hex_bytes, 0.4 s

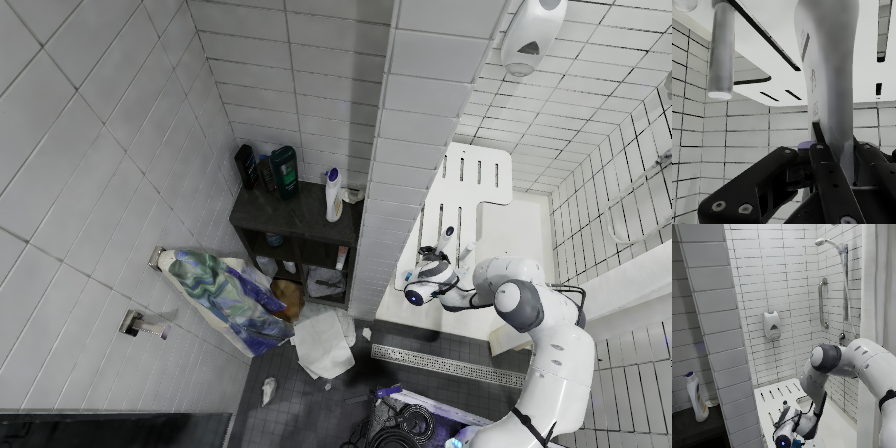R 429 1357 593, 47 49 74, -84 0 54, 14. Camera 1217, 1 89 46, 100 -1 0

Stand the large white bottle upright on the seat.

86185DB5384C720821FF4
